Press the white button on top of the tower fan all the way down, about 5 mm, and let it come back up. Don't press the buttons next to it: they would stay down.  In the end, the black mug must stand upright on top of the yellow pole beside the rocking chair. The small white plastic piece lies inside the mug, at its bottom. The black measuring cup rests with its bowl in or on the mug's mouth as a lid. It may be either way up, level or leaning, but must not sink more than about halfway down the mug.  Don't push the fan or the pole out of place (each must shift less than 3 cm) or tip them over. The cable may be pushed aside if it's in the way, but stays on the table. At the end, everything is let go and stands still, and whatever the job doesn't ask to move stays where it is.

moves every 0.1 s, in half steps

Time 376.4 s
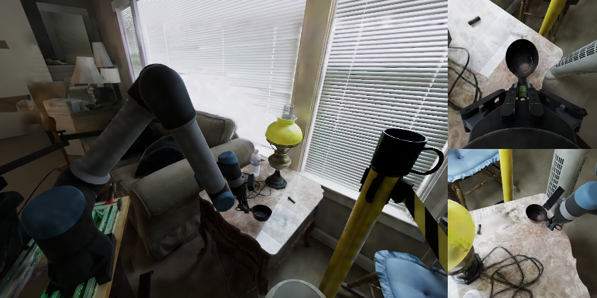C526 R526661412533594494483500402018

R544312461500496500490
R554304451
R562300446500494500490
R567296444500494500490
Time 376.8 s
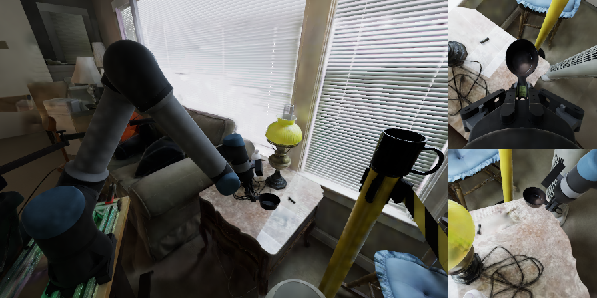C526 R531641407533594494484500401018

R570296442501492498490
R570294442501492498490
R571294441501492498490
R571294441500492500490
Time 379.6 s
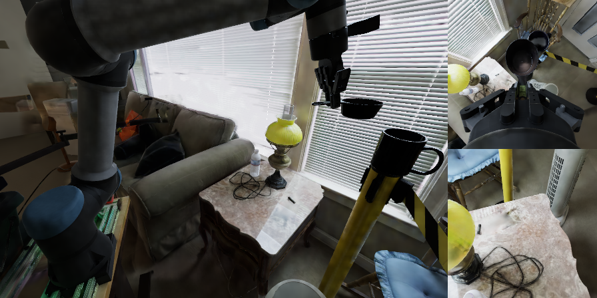C526 R569526370533594498495500400018

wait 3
R515498488
R530498477
R559498454
R586500433
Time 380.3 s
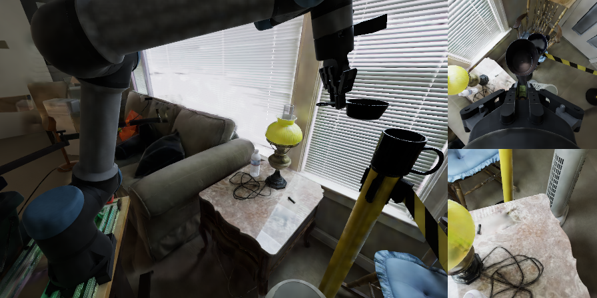C526 R573526367533594498495500400018

R604500419
R614502409
R594518423
R571534441
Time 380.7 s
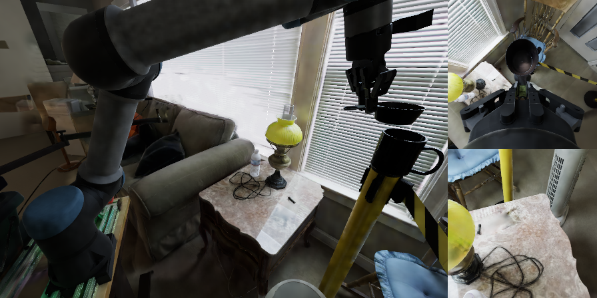C526 R584526359534594498495500400018

R543542463
R525542479
R514536490
R506534496
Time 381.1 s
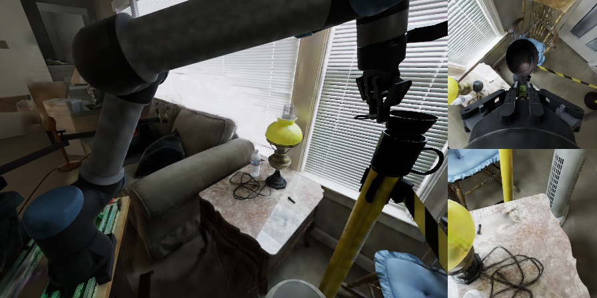C526 R589531354534594498495500400018

R503524499
R501518498
R500510500
R500504500
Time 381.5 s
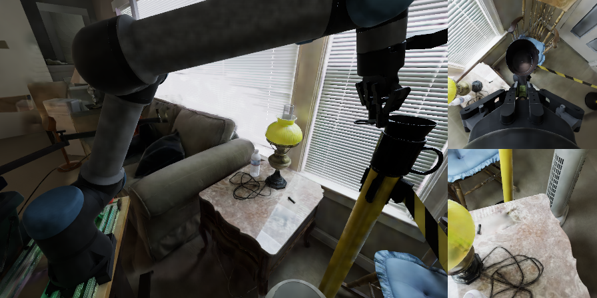C526 R590533354533594498495500400018

hold
hold
R498500499500500500532
R498500499500500500532
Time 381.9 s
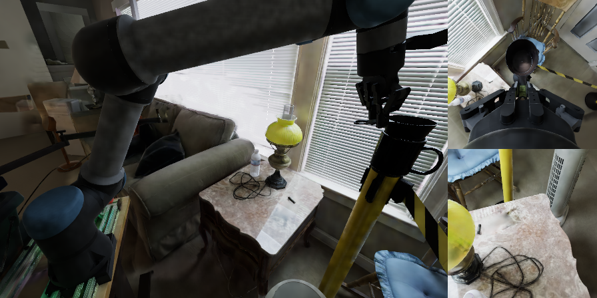C526 R590533354534594498495500400018

R497500501500500500532
R497500501500500500532
R497500501500500500529
R498498499500500500514
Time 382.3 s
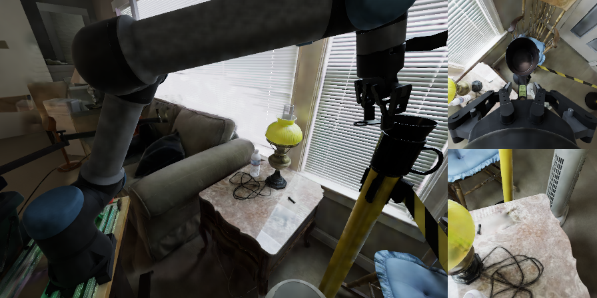C526 R589534354533594498495500400050

R498496499
R500494500
R500494500
R500496500
R500496500
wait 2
R494480500
R487462502
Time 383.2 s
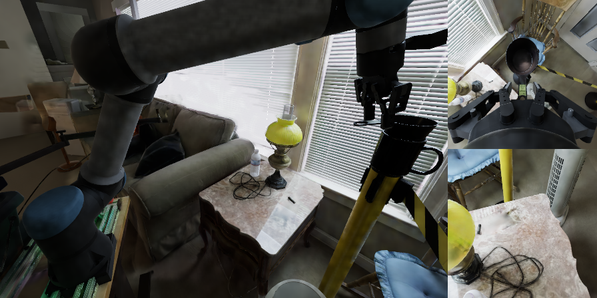C526 R589533354533594498495500400050

R468438501499500496500
R452420502498500493500
R422422504499500480500
R394430504498500470500
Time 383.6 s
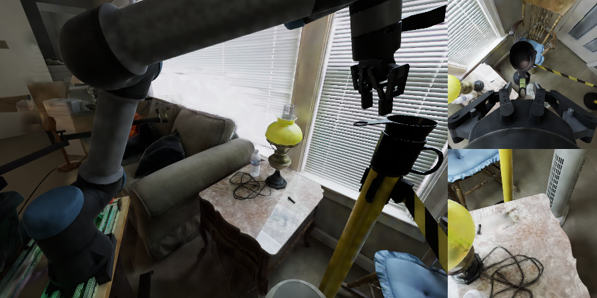C526 R584524354537593498495500400050

R396450505498500470500
R405468504498500471500
R433484503499500480500
R457494501500500487500
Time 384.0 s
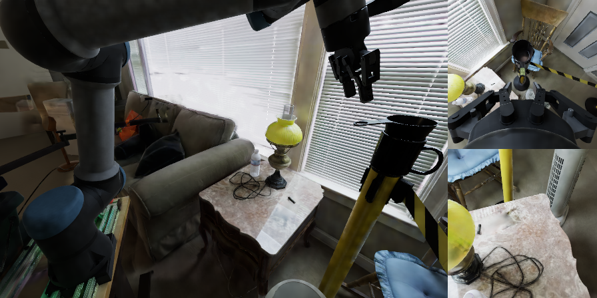C526 R573519355548588498495500400050

R477500500500500494500
R489504500
R496506499
R498506499
